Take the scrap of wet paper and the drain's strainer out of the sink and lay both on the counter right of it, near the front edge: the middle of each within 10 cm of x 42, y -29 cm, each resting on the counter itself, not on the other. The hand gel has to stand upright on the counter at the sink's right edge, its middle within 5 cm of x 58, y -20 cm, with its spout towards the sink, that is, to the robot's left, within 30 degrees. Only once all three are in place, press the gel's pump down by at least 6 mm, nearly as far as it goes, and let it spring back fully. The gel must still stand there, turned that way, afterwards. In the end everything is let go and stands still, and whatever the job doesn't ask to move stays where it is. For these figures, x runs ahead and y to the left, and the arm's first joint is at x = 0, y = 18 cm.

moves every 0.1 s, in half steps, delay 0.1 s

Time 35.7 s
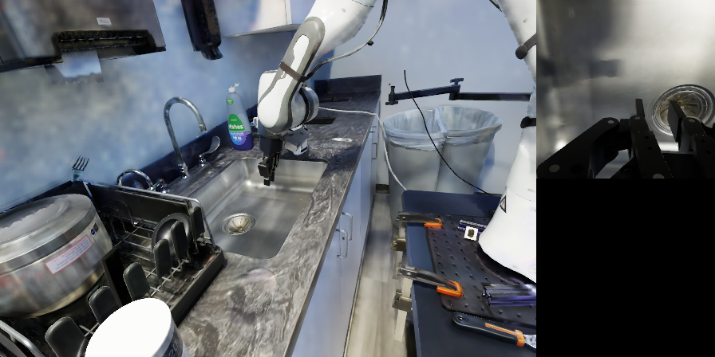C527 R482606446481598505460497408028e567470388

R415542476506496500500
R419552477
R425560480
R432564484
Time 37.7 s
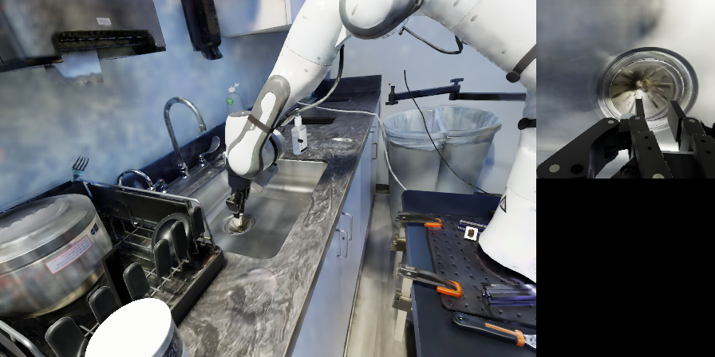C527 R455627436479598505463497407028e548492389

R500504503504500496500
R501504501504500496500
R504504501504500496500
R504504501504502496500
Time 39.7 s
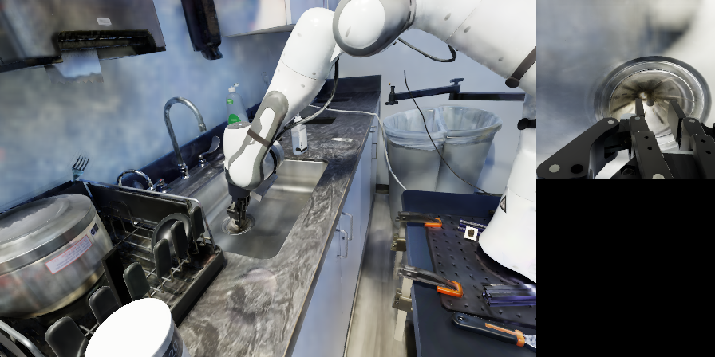C527 R454636436482598507462500407028e545499389

R479540510
R482522510
R485510507
R489502506501500504495
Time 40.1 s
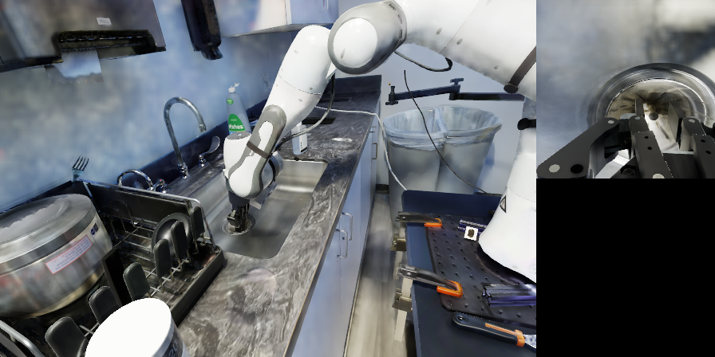C527 R453642437483598507462500407028e543505390

R490500504501500504495
R493500504501500504494
R494502503
R496504501
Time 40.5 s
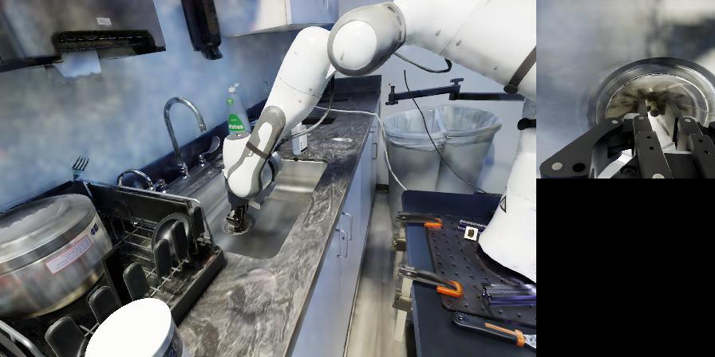C527 R452642438482598508462500407022e543506390

R497504500
R499504501499500501479
R500500500500500500479
R499498499500500500482
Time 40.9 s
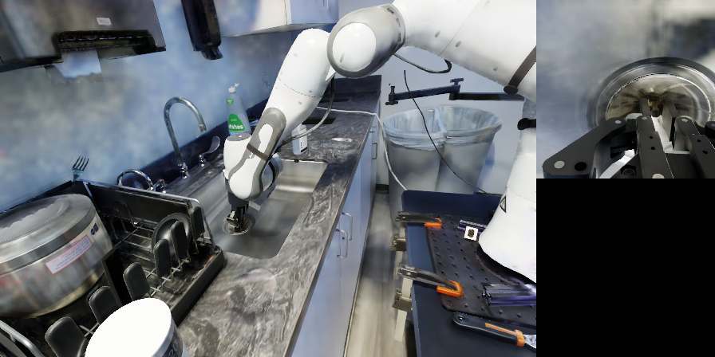C527 R452643438481598508462500407014e543507390

R499498499500500500491
R499498499499500501491
R499498499499500501491
hold
hold
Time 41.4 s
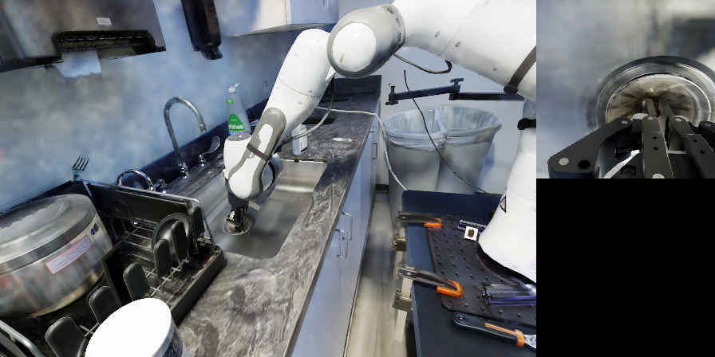C527 R452643438481598508462500407009e543507390

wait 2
R501488499
R503476500
R504452499
R508430497
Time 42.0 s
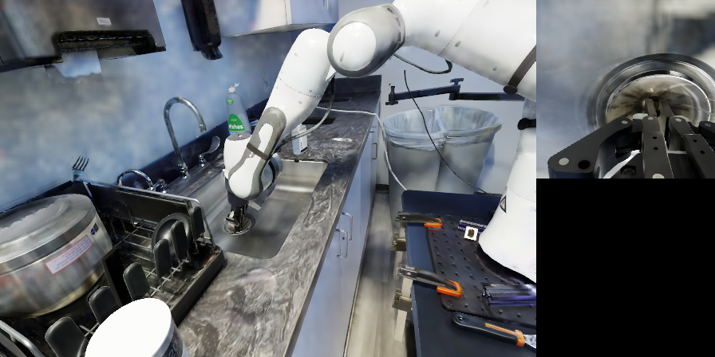C527 R451642438480598508462500408009e543506390

R513424493
R521428490
R528450485497498494491
R529470484497500492491
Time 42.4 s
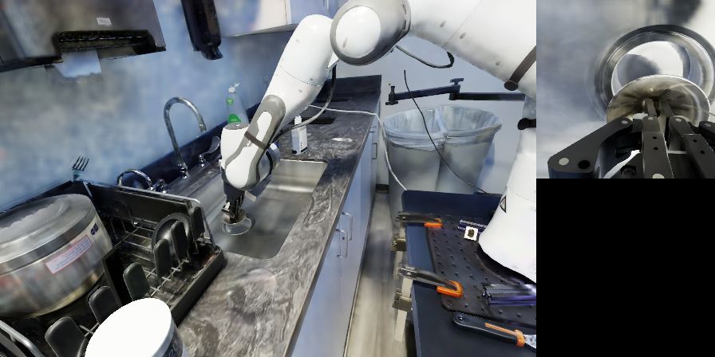C527 R449633440477597509462500408009e545501390

R529484484497500492491
R528490485497500492491
R525492485497500492491
R524490487497500492491
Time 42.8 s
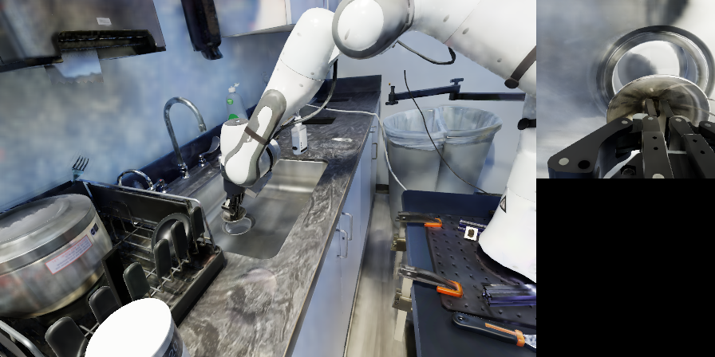C527 R450631439478597509462500408009e545499389

R520490488497500494491
R513490493
R508494497
R504498499
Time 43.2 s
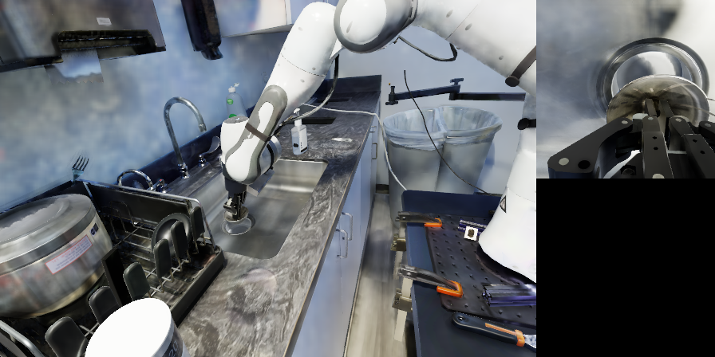C527 R452630438481598508462500407009e546497389

hold
R499504501
R497504503
R497502503
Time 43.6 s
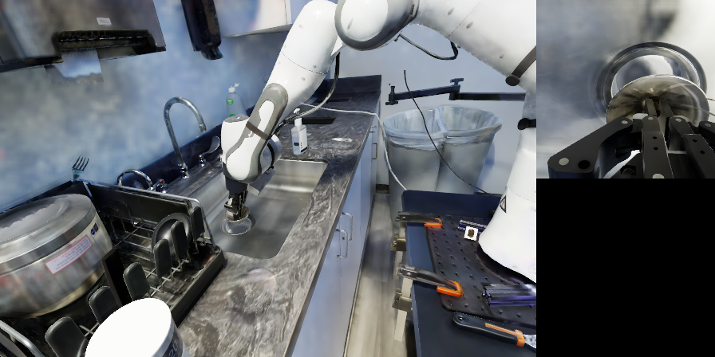C527 R453630437481598507462500407009e546496389

R496502501
R496502501
R496502501
R496502501
R497502503
R504498504
R511494505501502501491
R533484509500506500491
R553474512500510500491
R572460512500514500491
R586450511500516503491
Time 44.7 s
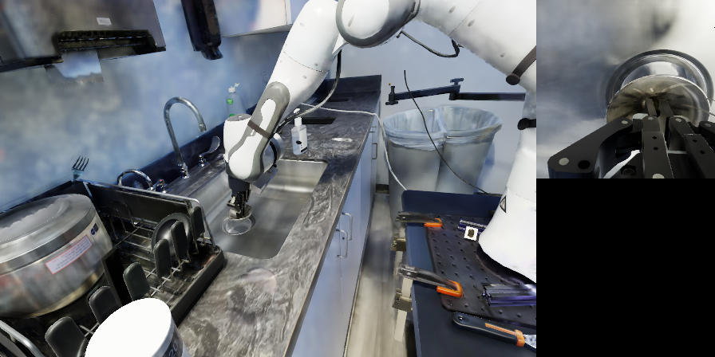C527 R457629439482598508459500409009e547494389

R593444510500518503491
R599442507497518503491
R602442504497518503491
R600442503497518503491
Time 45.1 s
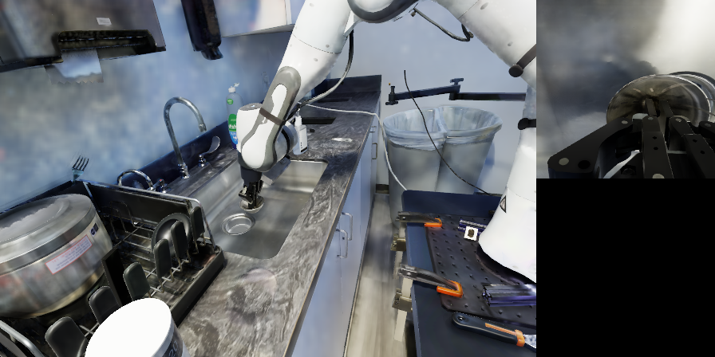C527 R468623442484598510452501412009e552485388

R600442503499518504491
R598442503499518504491
R598444503499518504491
R596444504500518503491
